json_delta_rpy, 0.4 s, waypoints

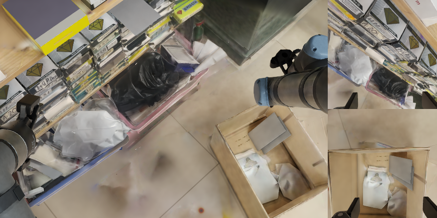R 548 -485 420, -4 7 -100, 26 -96 -8, 88. L 460 229 803, 59 -10 -80, 72 -38 58, 87. Camera 124 10 1556, 38 -8 -92, -20 -98 0

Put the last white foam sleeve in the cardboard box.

{"done": true}
